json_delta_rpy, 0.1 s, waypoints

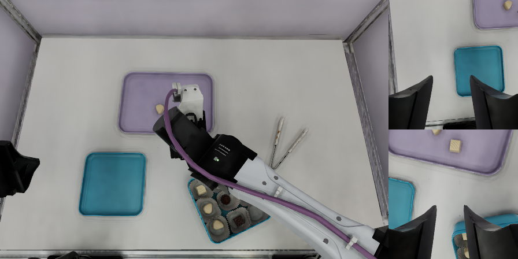R 319 35 159, 59 22 -78, 20 -97 -12, 37. L 243 352 276, 75 -7 -66, -9 -100 1, 50. Camera 145 11 760, 32 0 -95, 0 -100 0

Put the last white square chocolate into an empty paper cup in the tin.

{"right": {"position": {"x": 53.1, "y": 17.1, "z": -22.4}, "rotation": {"roll": 0.5, "pitch": -0.4, "yaw": -0.5}, "grip": 0.47}, "left": {"position": {"x": 0.1, "y": -0.2, "z": 0.2}, "rotation": {"roll": -0.1, "pitch": -0.1, "yaw": 0.1}}}
